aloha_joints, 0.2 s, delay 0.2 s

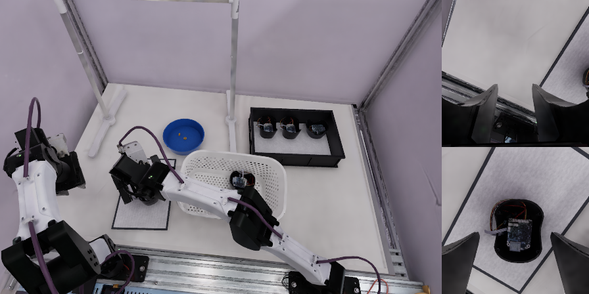R joints 72 148 139 -45 20 29, 235 261 80, 51 41 -76, 59 -80 -3, 84. L joints 37 66 55 -55 2 8, 184 445 140, 35 20 -92, 49 -87 -1, 42. Camera -128 1 874, 56 3 -83, 9 -100 3
[0.651, 1.144, 0.959, -0.963, 0.036, 0.144, 0.49, 1.248, 2.579, 2.431, -0.789, 0.354, 0.508, 0.97]

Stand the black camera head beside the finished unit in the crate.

[0.651, 1.144, 0.959, -0.963, 0.037, 0.144, 0.48, 1.251, 2.570, 2.423, -0.784, 0.387, 0.526, 0.98]
